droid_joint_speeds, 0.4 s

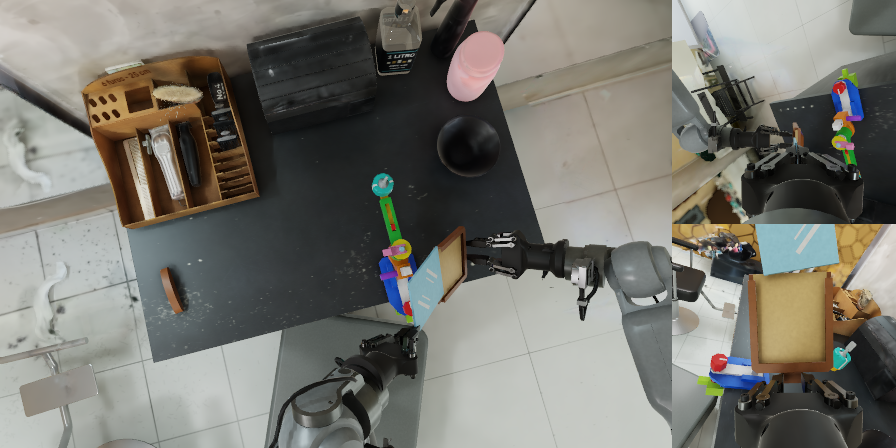R joints 56 32 -97 80 64 24 -67, 522 -140 179, 1 83 -55, 88 25 40, 26. L joints 51 78 -60 -120 -45 -30 19, 364 -32 356, 42 -49 -76, 0 84 -55, 4. Camera 421 114 1150, 12 1 -99, 14 -99 1

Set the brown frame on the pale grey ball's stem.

[0.00, 0.00, 0.00, 0.00, 0.00, 0.00, 0.00, 0.87, 0.17, -0.18, -0.15, -0.04, 0.10, 0.21, 0.11, 1.00]
